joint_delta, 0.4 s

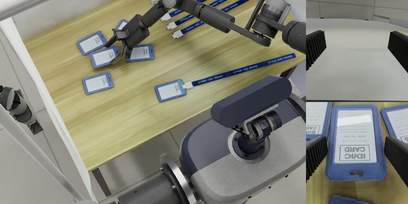R joints -35 95 47 -31 75 60 -70, 624 84 40, 11 70 -71, 99 -17 -2, 67. L joints 18 44 120 102 -73 -127 48, 455 422 226, 25 -2 -97, 97 6 25, 74. Camera -137 310 1518, 32 -17 -93, -48 -88 0

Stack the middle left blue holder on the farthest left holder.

R513482482440492518558491 L500503500503500498496500
